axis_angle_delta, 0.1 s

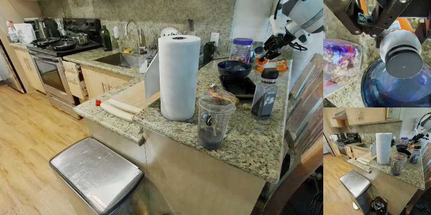R 679 -386 121, 60 3 -80, -59 70 -41, 51. Camera 259 585 378, 69 -50 -52, -60 -80 -2

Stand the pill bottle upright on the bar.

position: -3.0 -0.5 -1.4; rotation: 0.68 -0.30 -0.67 15.1; gripper: 1.0
